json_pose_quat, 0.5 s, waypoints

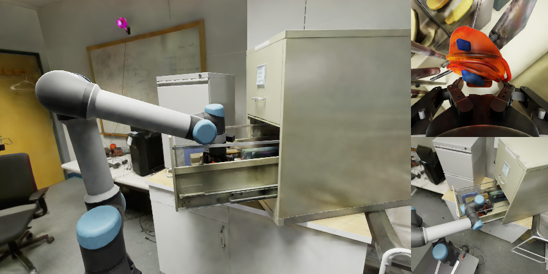R 463 -151 229, 17 5 -98, 1 -100 -5, 76. Camera -253 -555 592, 81 53 -24, 54 -84 -5
{"arm": {"position": [0.463, -0.151, 0.229], "rotation": [0.027, -0.996, -0.001, -0.084], "gripper": 0.076}}

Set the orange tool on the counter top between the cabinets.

{"arm": {"gripper": 0.068}}
